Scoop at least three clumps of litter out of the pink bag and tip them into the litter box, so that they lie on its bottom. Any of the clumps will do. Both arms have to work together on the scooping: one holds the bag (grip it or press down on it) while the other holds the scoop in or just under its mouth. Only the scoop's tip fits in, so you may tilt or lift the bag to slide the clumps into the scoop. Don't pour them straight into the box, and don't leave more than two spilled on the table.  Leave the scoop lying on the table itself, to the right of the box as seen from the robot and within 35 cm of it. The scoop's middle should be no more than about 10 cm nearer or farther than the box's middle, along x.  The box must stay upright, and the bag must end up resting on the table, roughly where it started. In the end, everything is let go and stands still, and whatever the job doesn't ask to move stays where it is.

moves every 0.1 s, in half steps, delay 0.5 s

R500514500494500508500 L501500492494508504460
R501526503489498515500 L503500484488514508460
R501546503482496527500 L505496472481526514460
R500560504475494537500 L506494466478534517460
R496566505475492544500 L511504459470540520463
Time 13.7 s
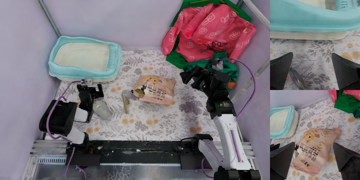C559 R561665366477523595585553508087 L433719388497520598600501502087

R490558504476490546500 L516514457465544522478
R487550505480490548500 L521518455462546523500
R487544505482490549500 L520518452462548523500
R487544505482490549500 L519518454460548522500
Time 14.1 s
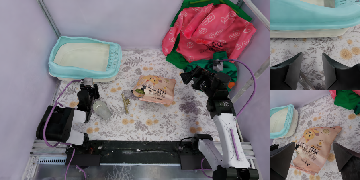C559 R563671366476528593580560503087 L432717385503525597600505496029

R487546505482490549500 L519516456461548520500
R487544505482490549500 L519512460463548521500
R489544506482490549500 L518508462464548519500
R490544504483490549500 L518506468464548519500
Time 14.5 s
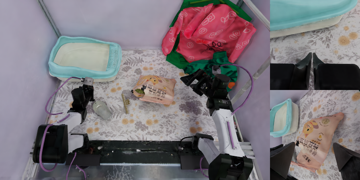C559 R563681367470536588568573494087 L432717379514536592597513480004

R490546504483490549500 L515506474464548519500
R488550503483490549500 L515508480464548519500
R487550505484490548500 L514508482464548517500
R485550509486490544500 L514506488468542515500
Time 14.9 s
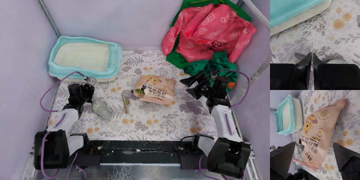C559 R563692368459541582548586481087 L433718373527555579588519457004

R485546509491492537500 L513504490473538512500
R485536509496492531500 L513502490476532510500
R488526508500494526500 L513500490480528507500
R491506505506494518500 L513498490487520501500
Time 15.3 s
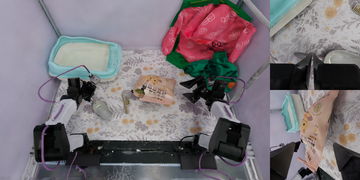C559 R563703369449542575529591469087 L433718371535570562575519437004

R492492503508496512500 L517496496483526504500
R494484500508496508500 L519496501477532508500
R494484498506496507500 L519492512474538511500
R493488495503494508500 L520494509473538512500
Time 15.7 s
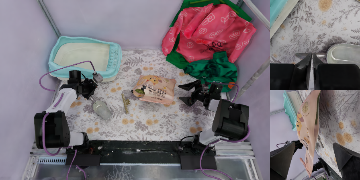C559 R562713370442540571515591461087 L431719371536579549564517425004

R494490493503494508500 L515498495473532512500
R494492493502496505500 L512500488473532512500
R498496495 L509500489473530512500
L508500491473530512500
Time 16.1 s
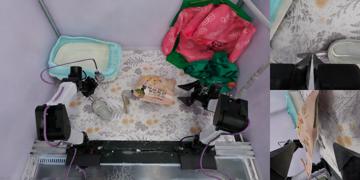C559 R562713371442538572513592462087 L431718372537584540557514419004

L508500486476522510500
L507500479482516506500
L506498474486510503500
L507496479491506501500
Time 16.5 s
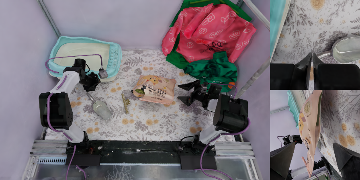C559 R561712370439535571511593464087 L432717376536590525542508410004

L509496484494504500500
L509496489494504500500
L508496491494504500500
L505496493
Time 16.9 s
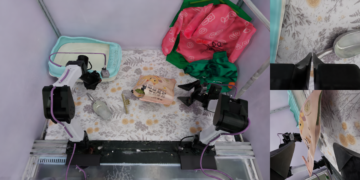C559 R561712370439535571511593464087 L431717376534593516535504406004

L502500496
L502504496
L501504498
hold
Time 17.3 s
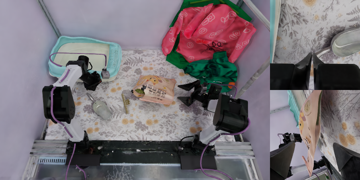C559 R561712370439535571511593464087 L432717375534593514533502406004

hold
hold
L501526518509500499500
L499550534516500498500
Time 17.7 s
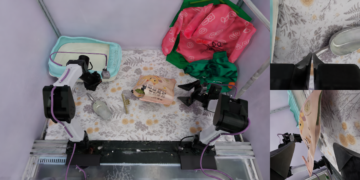C559 R561712370439535571511593464087 L432717374534593512532500405004

L499578519510504498500
L499596497501506498500
L498582488498508499500
L474556478
L451534473503504499500
L453520478
L442506467
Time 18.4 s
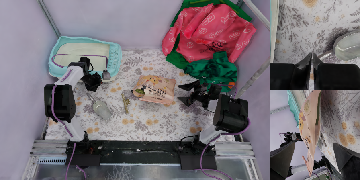C559 R561712370439535571510592463087 L432725375534593513531502405004

L444498457506498496500
L455494457506500496500
L458492445506496496500
L467492434
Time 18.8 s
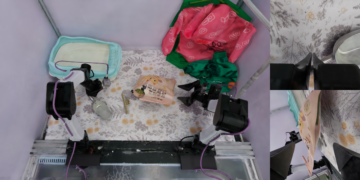C559 R561712370439535571510592463087 L427733371534594509529499404004

L484496411497498492500
L494492402490498487500
L508492414488500486500
L518460442499502478500
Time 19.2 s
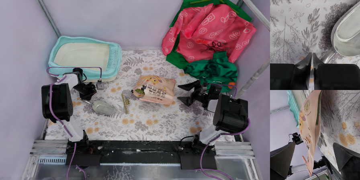C559 R561712370439535571510593463087 L419734367533594511530501405004

L524426469510504472500
L528412479518502462500
L533410484521502455500
L538428477520500448500
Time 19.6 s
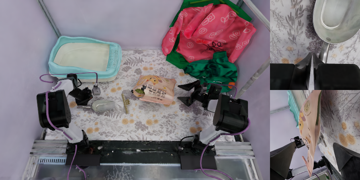C559 R561712370439535571510592463087 L417733355535593510530498405004

L541444470517502444500
L534456471515498450500
L524464475514494456500
L519472480510492465500
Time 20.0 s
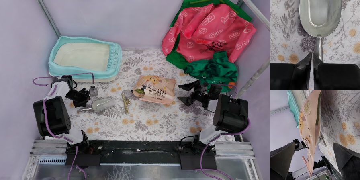C559 R561712370439535571510592463087 L419723353546587515529501404004

L519482482506494474500
L520488484503498482500
L520492484499498487500
L515494485498496488500
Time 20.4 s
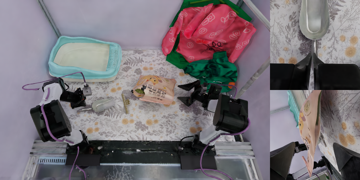C559 R561712370439535571510592463087 L422718350563575521530502405004

L513496484498496490500
L510496487499496491500
L506496492500496494500
L503496497
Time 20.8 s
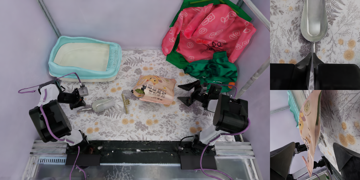C559 R561712370439535571510592463087 L423716350567570524531503405004

hold
hold
hold
hold
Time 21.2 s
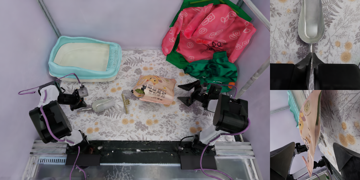C559 R561712370439535571510592463087 L424716348569568524532501405004

R488506519502502501500 L500502500499500502540
R477510538504504500500 L500502500499500502540
R460522555 L498502499499500502538
R443534563502502501500 L498502499499500502510
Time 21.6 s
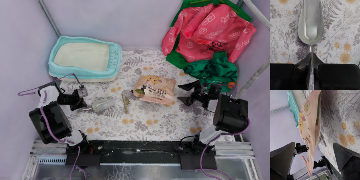C559 R561712370439535571510592463087 L425715348570567525533501406004

R443534567 L492526503499504502506
R450524577504504500500 L485552505
R459510576510504498500 L482572506499506502500
R465506568510502498500 L479578509501506503500
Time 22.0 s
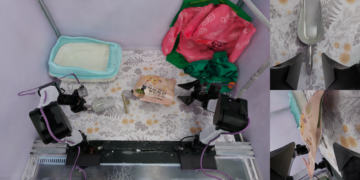C559 R559713373440535572510593464087 L425715348570567525533501406045

R468506554509500499500 L477568512505506504500
R474510541 L478554517508506508500
R482506532 L481546514506506507500
R489502521 L485540511506504507500
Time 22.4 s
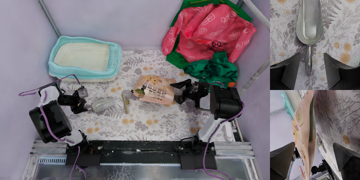C559 R551719379439537570510591460087 L425718347571566524532499405052

R492498518 L486538507504504506500
R492498518 L488534503502502505500
R493498517 L490532504
R491498516 L490532504
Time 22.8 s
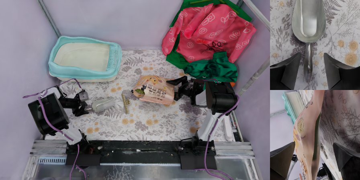C559 R547721385439536570510592461087 L423727348572566522531498405052

R493500512 L490532502
R495500507 L490528502
L490520502
L490516502
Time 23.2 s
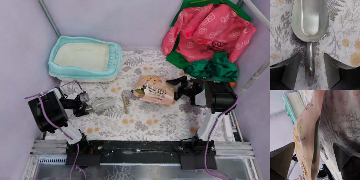C559 R547721386439536571510592462087 L423732348572566523530500405052

L491512501
L492512499
L492512499
L494512500
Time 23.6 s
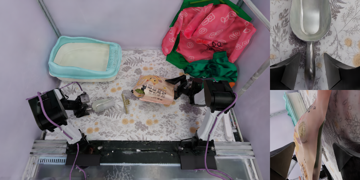C559 R546721387439535571510593464087 L423734349572566523530501405052

L494508500
L496504500
hold
hold
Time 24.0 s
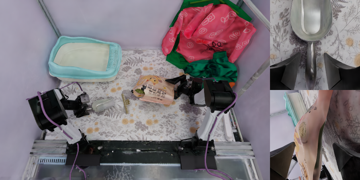C559 R546721387439534571510593464087 L422735349572566523530501405052

hold
hold
R500502500498500499460 L500498500500500500460
R500502500498500499460 L500498500500500500460
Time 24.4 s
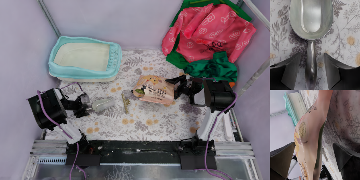C559 R546721387439534571510593464087 L422736349571567523530501405052

R500502500498500499460 L500498500500500500460
R499502497498500499460 L500498500500500500483
R500504496498500499460 L500498500500500500483
R500506496496500498460 L500498500500500500483
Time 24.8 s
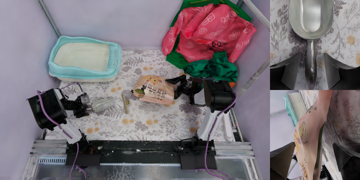C559 R546721387439534571510593464082 L421736349571567522530501404047

R500506496496500498460
R500506496496500498460
R500506496 L502472501
R500506496 L504448500
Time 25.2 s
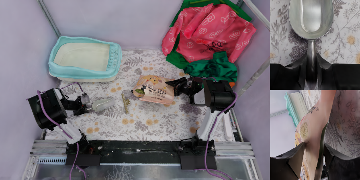C559 R546720388439534571510593465043 L421736349571567522530501404018

R500506496 L513420501
R500506496 L522398505502496501490
R498506495 L530402502501494498490
R498502495498500504490 L560426493495488496490
R497498497501500507490 L583452489492484494490
R496494498502500510490 L602468491491480496490
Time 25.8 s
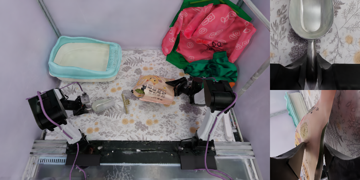C559 R546720388439534571510593465043 L421732348570568522529501404018

R498494499502500510490 L577484493492480494490
R497488501505500515490 L569492505493474495490
R497482501509500519490 L570498514494472498490
R497476503512500523490 L589500516498472499490
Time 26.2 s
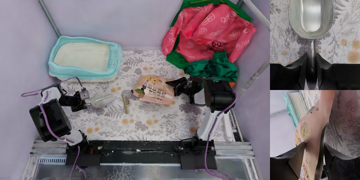C559 R546720388439534571510593464043 L424721349567570526531505405018

R497474501513500521490 L570492519501476498490
R497466501517498522460 L562498539503476497490
R497458501520496524460 L562508554504476495490
R497454503520496526460 L572518556505484498490
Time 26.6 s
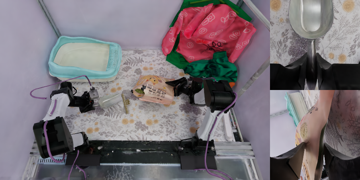C559 R545720388438533571508593463043 L437719346565571526536501407018

R498434499523494527490 L554510547508488497490
R499416497527494529490 L529496545511486494490
R502402494529494523490 L513486540516488494490
R502396494533492520490 L511488531513494495490
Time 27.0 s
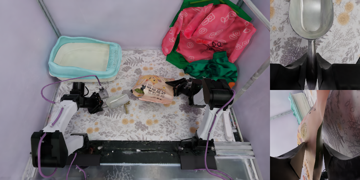C559 R545720388437528573501593464039 L449720346562573528543499410018

R503390493535490515490 L511488526513496495490
R504392495536490513490 L511486524513498495490
R504386495538490512490 L512488523511500494490
R504388495537490511490 L510488517510500496490
